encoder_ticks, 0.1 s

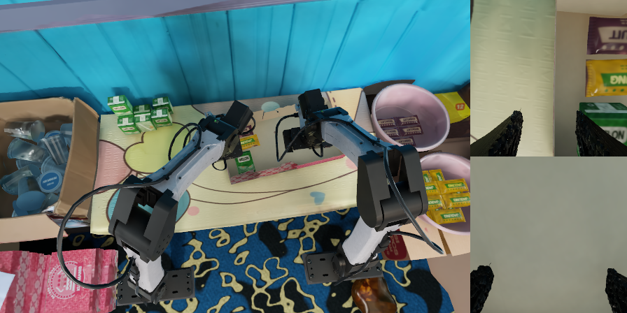R joints 8 109 68 -38 1 5, 373 -214 15, 19 0 -98, 3 -100 0, 93. L joints -36 114 86 -53 -11 -43, 353 44 62, 24 6 -97, 13 -99 -3, 47. Camera 33 24 872, 35 -2 -94, -10 -99 -2
2137,3285,2819,1620,2060,2108,93,1641,3342,3029,1450,1921,1559,47

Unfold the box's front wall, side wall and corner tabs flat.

2143,3272,2830,1596,2061,2115,94,1645,3363,3026,1486,1926,1557,41
